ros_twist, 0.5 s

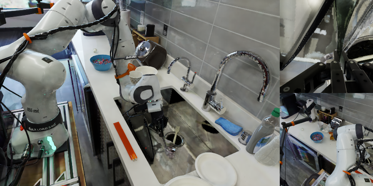R 529 -25 44, 12 -40 -91, 95 30 0, 9. Camera 116 -611 798, 34 75 -57, 93 -37 6

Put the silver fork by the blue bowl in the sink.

twist: {linear: {x: 0.000, y: 0.000, z: -0.004}, angular: {x: 0.00, y: 0.00, z: 0.01}}
gripper: {position: 0.034}
